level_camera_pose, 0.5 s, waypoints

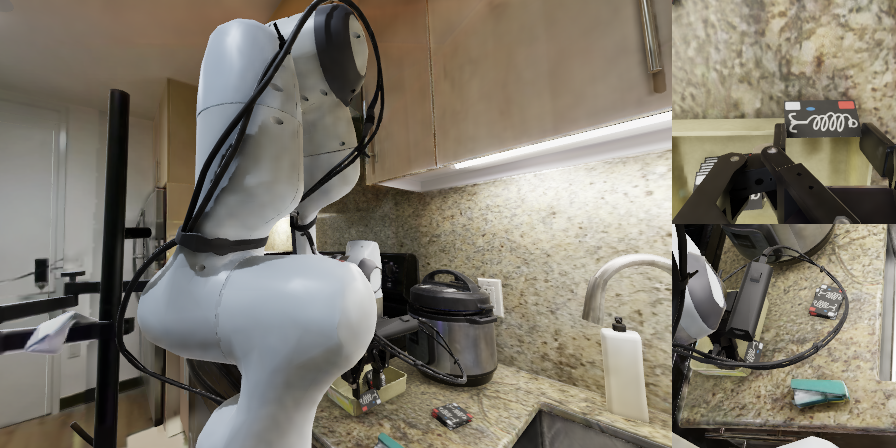R 59 350 650, 0 100 0, -82 0 -57, 55. Camera 404, 0 -6 100, 100 4 0
R515587413500600500418500443055

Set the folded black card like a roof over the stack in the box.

R517573416499600501420500441052
